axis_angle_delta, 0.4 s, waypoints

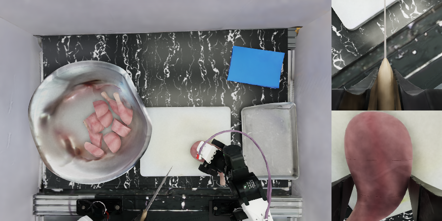R 249 -186 48, 18 46 -87, 88 -48 -7, 80. L 27 91 105, 65 -41 -64, -54 -84 -1, 20. Camera 455 0 852, -2 1 -100, 0 -100 -1

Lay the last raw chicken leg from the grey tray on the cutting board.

right position: 1.8 2.8 0.4; rotation: 0.42 -0.45 0.79 12.8; gripper: 4.0
left position: 0.0 -0.1 0.0; rotation: -0.58 -0.79 0.20 0.6; gripper: 0.0
